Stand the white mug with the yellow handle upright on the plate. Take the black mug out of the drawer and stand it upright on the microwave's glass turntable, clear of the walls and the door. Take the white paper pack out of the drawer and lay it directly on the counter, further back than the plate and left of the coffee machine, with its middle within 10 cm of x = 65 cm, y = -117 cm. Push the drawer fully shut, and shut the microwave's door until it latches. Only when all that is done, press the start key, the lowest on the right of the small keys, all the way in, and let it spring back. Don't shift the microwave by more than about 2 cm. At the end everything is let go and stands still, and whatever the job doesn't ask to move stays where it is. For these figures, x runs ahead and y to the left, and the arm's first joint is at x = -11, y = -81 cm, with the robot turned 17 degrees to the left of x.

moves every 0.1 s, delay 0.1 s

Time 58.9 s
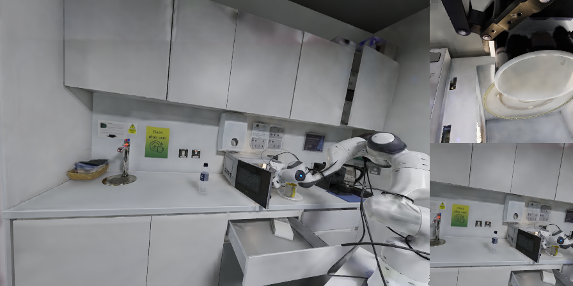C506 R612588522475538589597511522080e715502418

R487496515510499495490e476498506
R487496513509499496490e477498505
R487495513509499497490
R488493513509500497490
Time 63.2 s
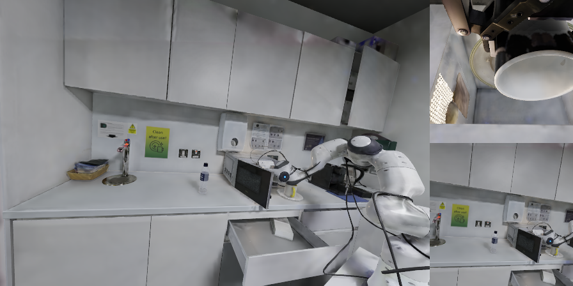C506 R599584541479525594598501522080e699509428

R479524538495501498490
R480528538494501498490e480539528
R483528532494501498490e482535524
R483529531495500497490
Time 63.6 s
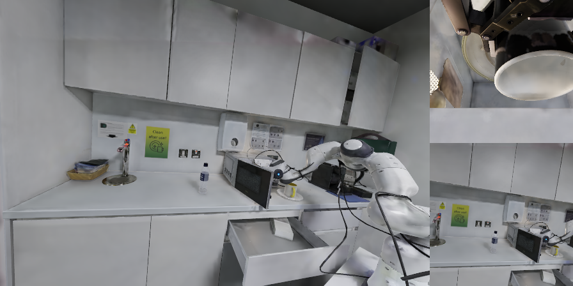C506 R595584550480525595598501520080e695515432

R484529528495500497490
R487531527495500497490
R490532522495500497490
R492535518495499497490
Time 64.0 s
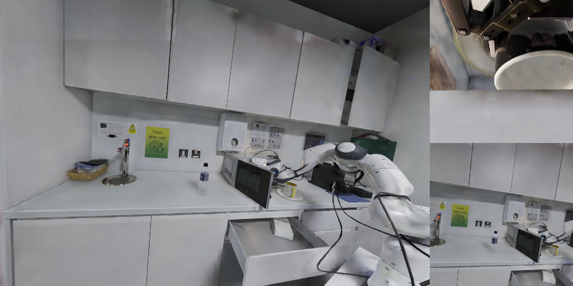C506 R592584556481525595598502519080e692519435

R493537515495499497490
R493538513495499496490
R493537512495499496490
R494537510496499496490
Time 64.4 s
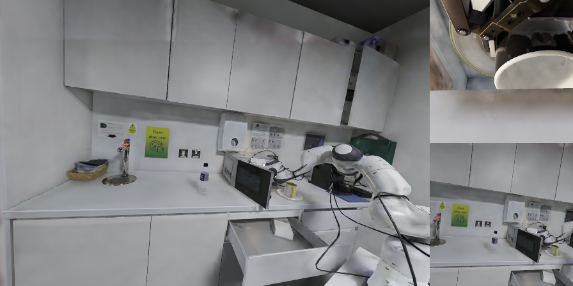C506 R591586559481526595598502519080e691523437

R494538508496499496490e489522510
R495538507496499496490e489520509
R496535505496499496490
R496532504496499497490
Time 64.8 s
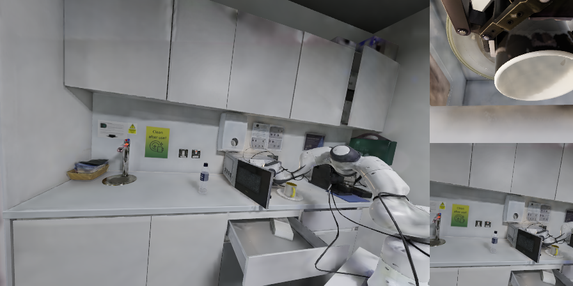C506 R590588560481526595598501519080e690524438

R496530504496499498490
R497530504496499498490
R497530504496499498490
R497531503496499498490
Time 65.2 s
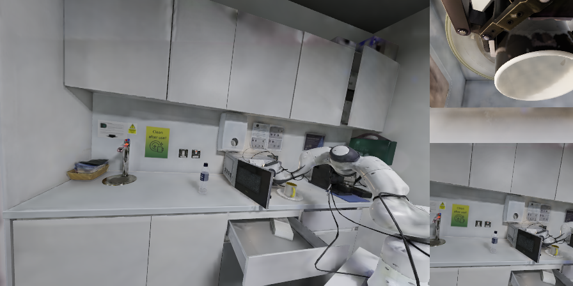C506 R590589560481527594598501520080e689525438

R497528503497500498490
R497521502497500498490
R497511502
R499506500
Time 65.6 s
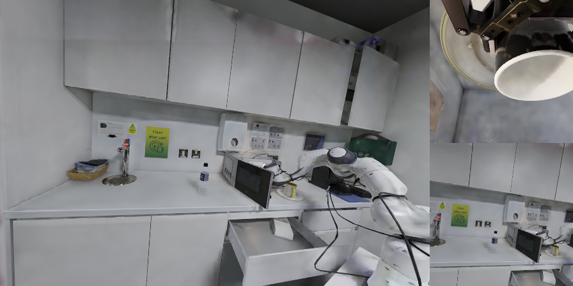C506 R589594561481529594598500520080e688528440

R501506498
R502506497
R502506497
R502506497
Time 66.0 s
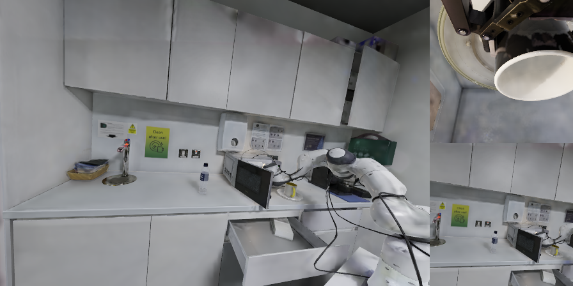C506 R589594562481529594598500520080e687529440

R502506497
R502506497
R502506497
R502506497
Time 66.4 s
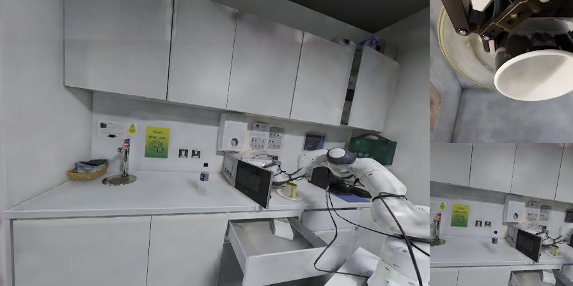C506 R589594562481529594598500520080e687529440

R502506497
R502506497499500500514
R502506497499500500507
R502506497499500500507
R502503498
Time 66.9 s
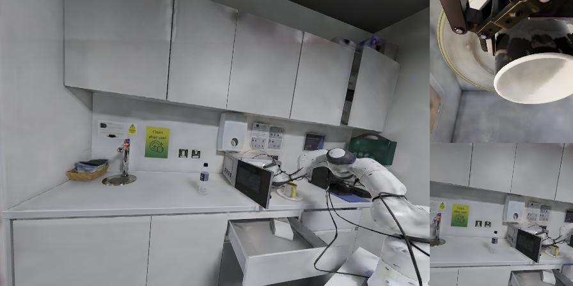C506 R589597561481531593598500520087e688529440

R502494501
R501487502
R500486502
R499487501
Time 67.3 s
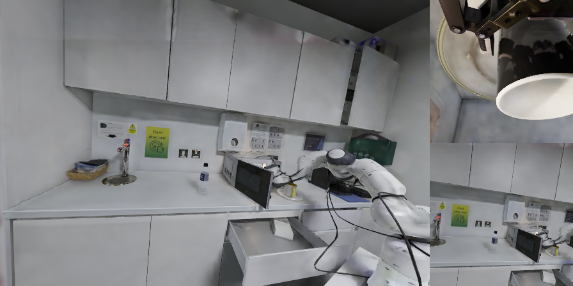C506 R590598561481532593598500520087e688530440

R499489501
R499492500
R500496500
R502498487
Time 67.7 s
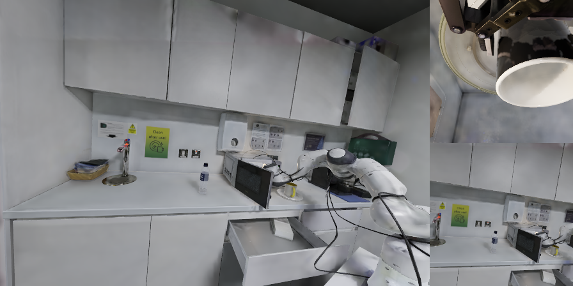C506 R590595561481531593598500520087e688528440

R505499475
R508497464
R512494458
R521490455e510454473
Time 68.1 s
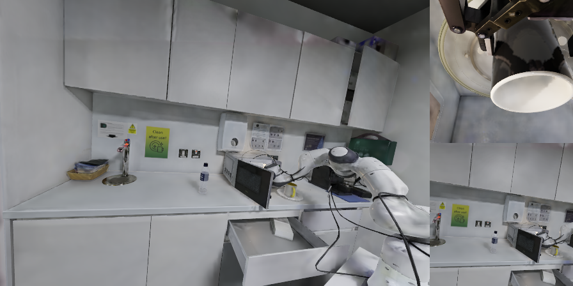C506 R589596553479532593598501522087e690522437

R527488453e511450468
R528487461503502499500
R534484463501502500500
R537482464500503501500
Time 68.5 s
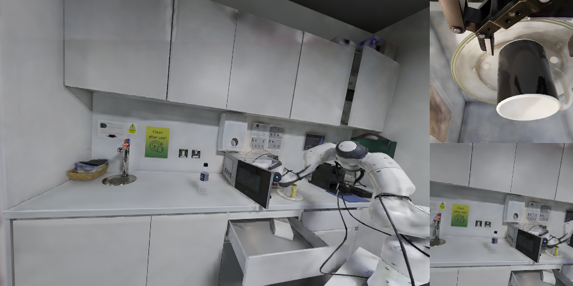C506 R596593542479532593598500522087e694512430

R537481465499503502500
R529485472498502502500
R524486475496502502500
R520486478495502503500
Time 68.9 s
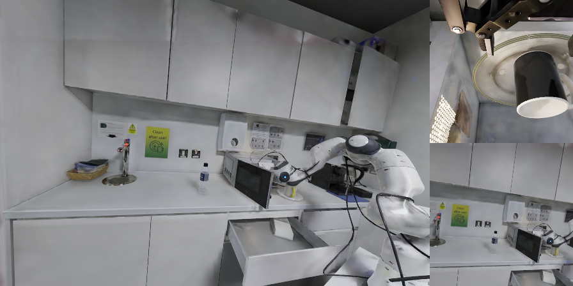C506 R604590536480533592598501520087e697504423

R517486480494502504500
R515486482495501504500
R512487485495501504500e496479474
R510488487496501503500e495482477
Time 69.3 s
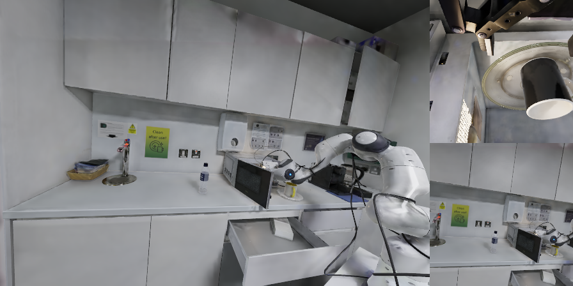C506 R609588532480537591598505520087e698499417

R507488489497501503500
R507489490497502503500
R507490490497502503500
R506490491497501503500
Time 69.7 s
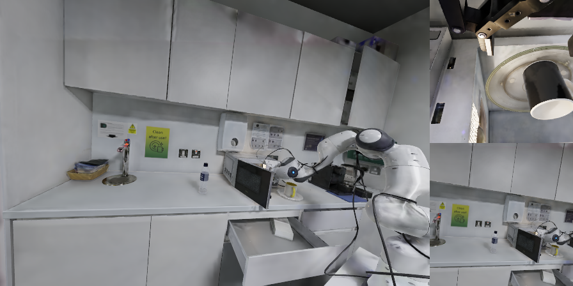C506 R611586530480539590598507518087e698496413

R504491492498501502500
R501492494
R499493495
R497493495
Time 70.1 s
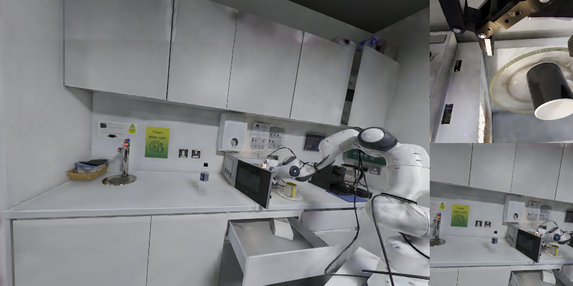C506 R613585529481540589598507518087e697494411

R497494496
R497494496
R498494497
R499496498
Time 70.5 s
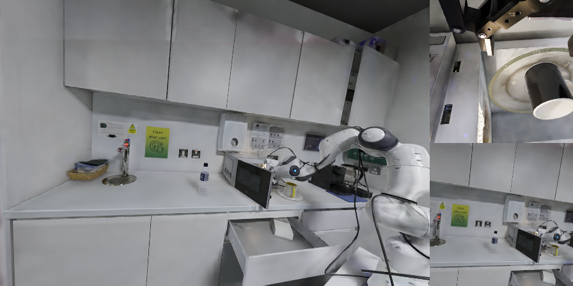C506 R612584528480541589598509518087e697494410

R500497499
hold
hold
hold
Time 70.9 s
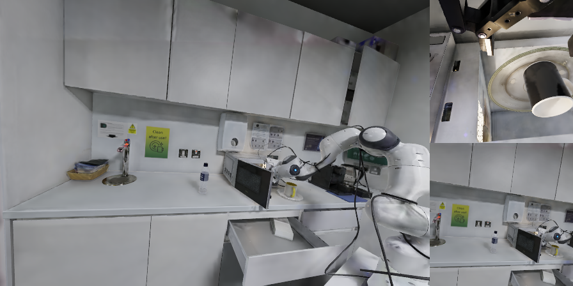C506 R612583528480540589598509517087e697493409

hold
R503483492495505503460
R507466483489510505460
R511448476487513505460
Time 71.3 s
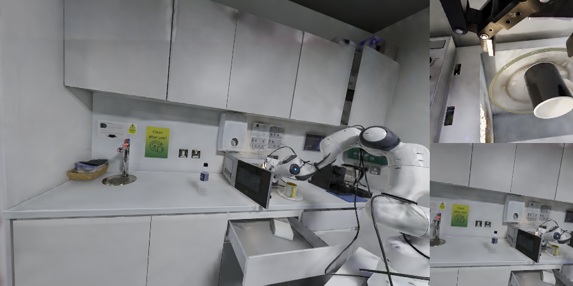C506 R613582526483546587598515512074e695491405

R513440474488513503460
R512449479493510500460
R513459478495509498460
R513471481495508498460
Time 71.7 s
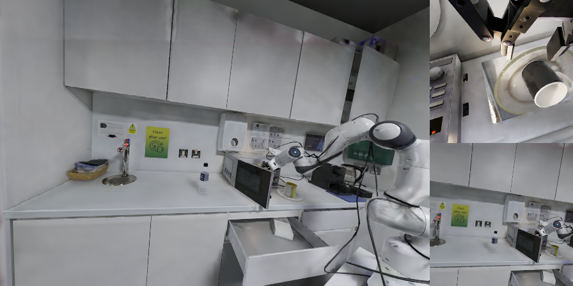C506 R614566519490556582597522497035e687485389

R513474480494508498464
R512475483495507498474
R509468473493510499484
R503462463491513500493
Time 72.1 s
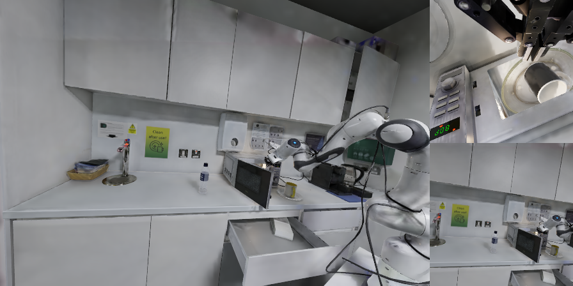C506 R615557513497563577595526483000e678483372

R497466456490515499500
R492472451490515497500
R491480453491514497500
R489486456490513497500
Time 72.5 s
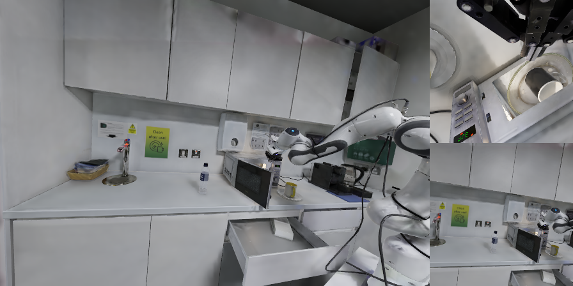C506 R612548501506568573591526468000e674484360

R488490459490513498500
R485492460490514498500
R481493460490514499500
R479493458490514499500
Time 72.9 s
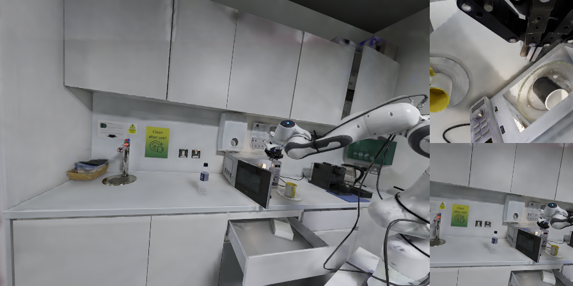C506 R608543488516572568585524454000e673485353

R479492458489513499500
R479492458489513499500
R478492459489513500500
R476493460489513501500
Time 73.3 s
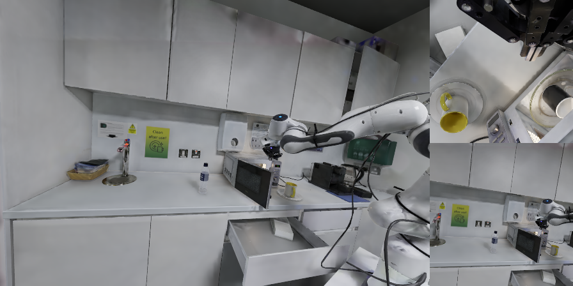C506 R601540474526575561578521441000e671485352

R474497463490513502500
R473500465490512502500
R474502469490510502500e505493553
R481499480492507502500e508493550
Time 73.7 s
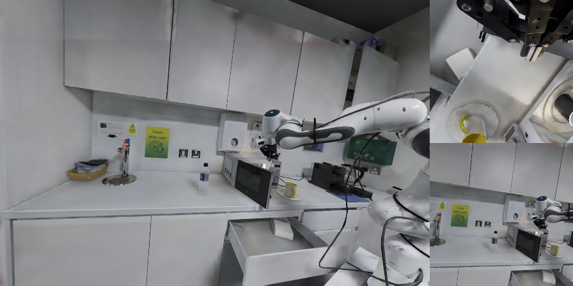C506 R593542461532578554569520430000e669485355

R485497486493505502500
R488496491494505503500
R489496492494504502500
R491494493495503502500
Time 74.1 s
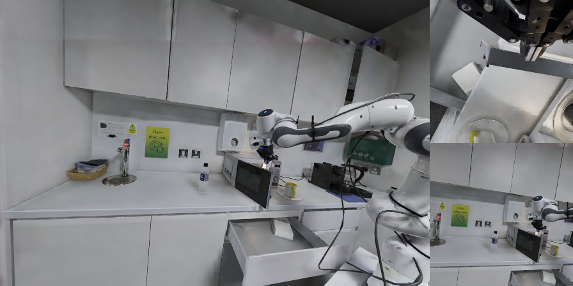C506 R587545455534580549564519426000e669485362

R494490495496503501500
R496488493496502501500
R497486493497502501500
R498485493498502500500
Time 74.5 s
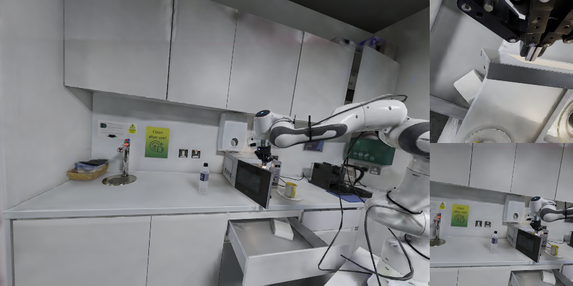C506 R584547453533582547562518424000e666486363

R498485493498503500500
R498485494498503500500
R499484496
R501483498
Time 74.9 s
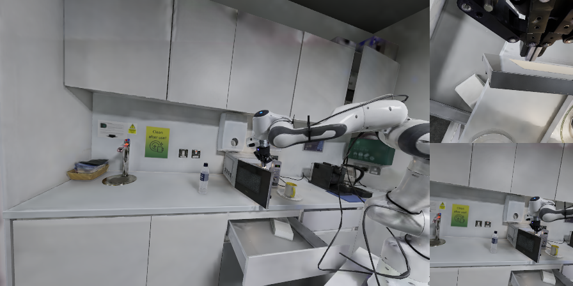C506 R582548451534582546561518423000e665486362

R502482499
R503482500
R503482500
R503482500
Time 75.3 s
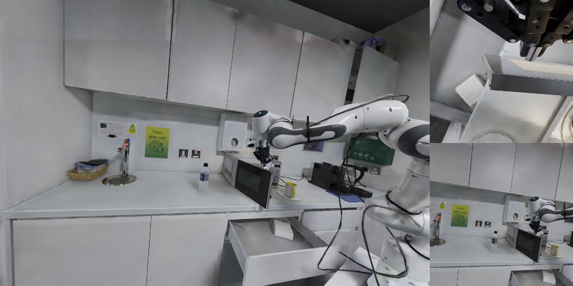C506 R582547451534582546560519422000e664487361

R502484500
R501489500
R501495500
hold
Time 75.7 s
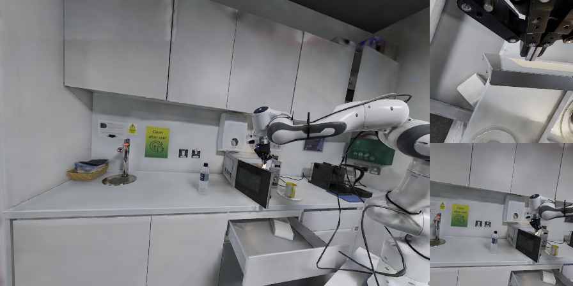C506 R583543451535582545559518422000e664487362

R501502499
R500503499
R500503499
R500502500
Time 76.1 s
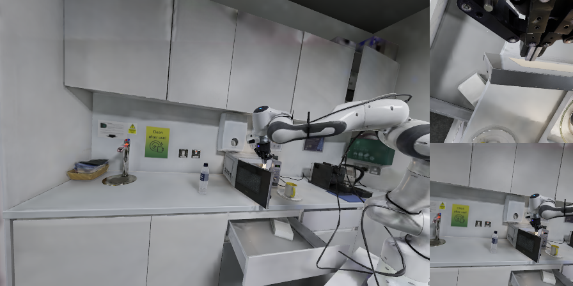C506 R583543451535582545560517422000e664487362

R501502500
R501502500
R501502500
R500502500
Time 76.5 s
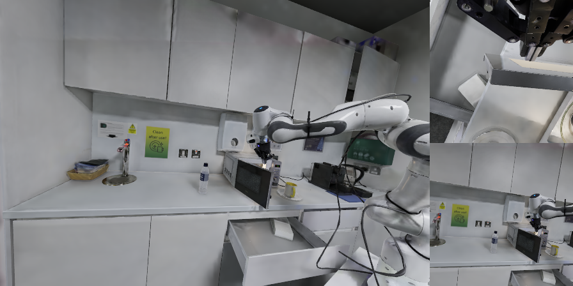C506 R583543451534583544560517422000e664487362

hold
hold
hold
hold
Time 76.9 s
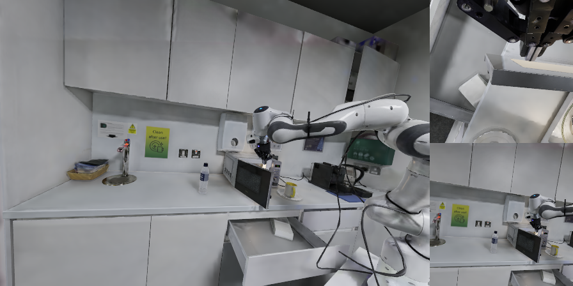C506 R583543451534583544560516422000e664487362

hold
R501515501
R501530502
R501535502
R500542503
R500545504
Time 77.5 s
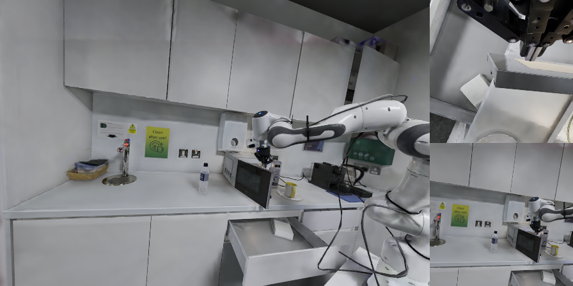C506 R584552451536583543561515422000e664487362

R499540504503500502500
R504531507503500502500
R509522510503500501500
R511511513503500501500e508497503
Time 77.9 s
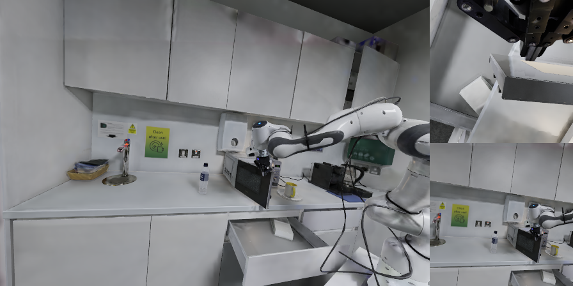C506 R586562451536583543561514422000e665486362

R512505514503500502500e513495507
R516500516504500504500
R516501514504500505500
R523505516504501508500e520494486
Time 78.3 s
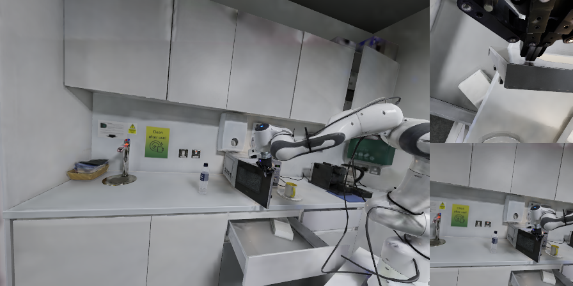C506 R592562455536582545560517422000e668485362

R529508521505501509500e513498471
R536506526507502509500
R536500524508502508500
R538495526509502508500
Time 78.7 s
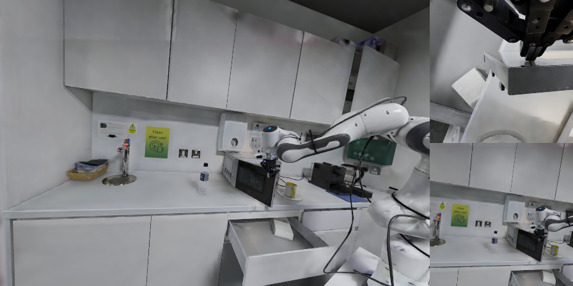C506 R600566462529584545556523421000e673484360

R538493527509502508500
R539493528509502508500
R538494531508501509500
R536495533508501509500
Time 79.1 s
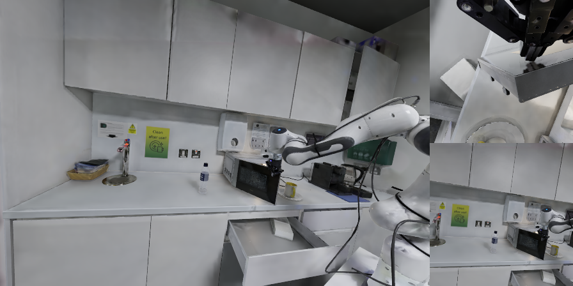C506 R610565472524583550551533421000e674484354

R534495535507501510500
R525496525505501508500
R523496527505501508500
R521496531505501508500
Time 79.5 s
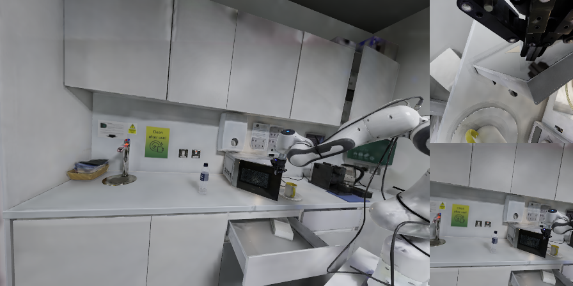C506 R619565481518583553547540421000e675484353

R522497537505501509500
R518498530503500508500
R515500534502500508500
R513500538502500509500
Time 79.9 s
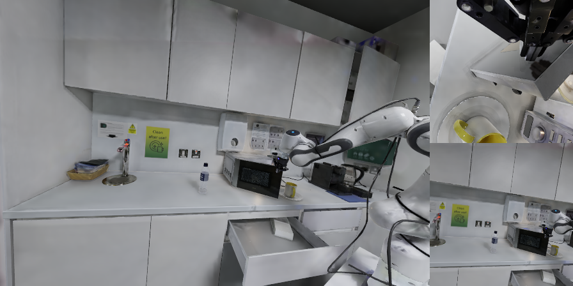C506 R625564491514582556542546422000e676483356

R512500544502500511500
R508499536502499509500
R506498540501499509500
R504498544501500509500
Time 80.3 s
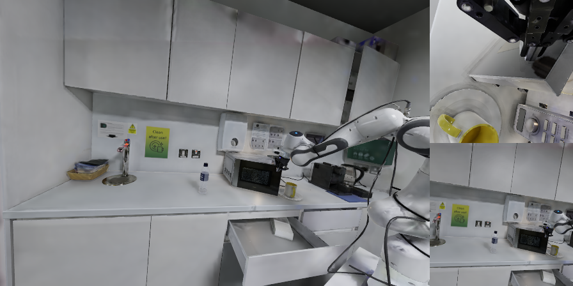C506 R630565501507582557536551422000e678483364

R503496547502500509500
R502497552502500510500
R501497555502500511500
R499498548501500510500
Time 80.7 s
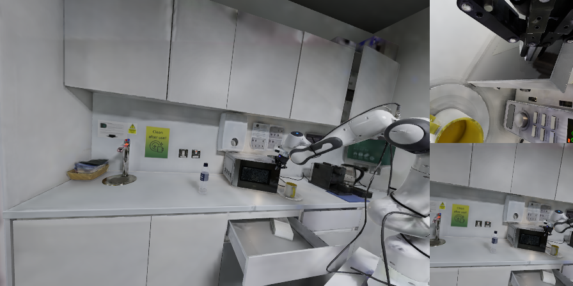C506 R632564514500582557529555422000e682482375

R498498546501500510500
R497497545501500509500
R496497545501500509500
R496496544501501509500
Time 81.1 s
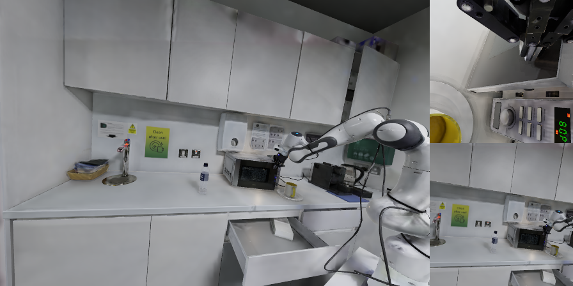C506 R633564524495582557525556421000e686484385

R496497534501501507500
R496497529502501505500
R495497524502500504500
R495497522502500503500
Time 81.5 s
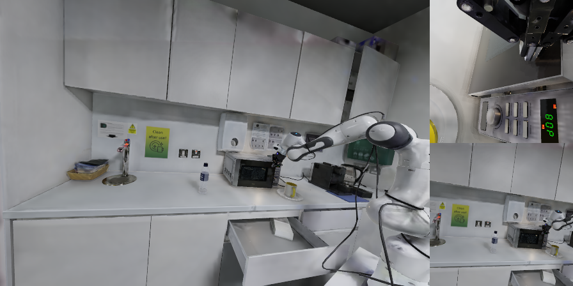C506 R633565532491582556521557421000e689486393

R496497522502501503500
R496497522501501503500
R497497520
R497497519e500507515
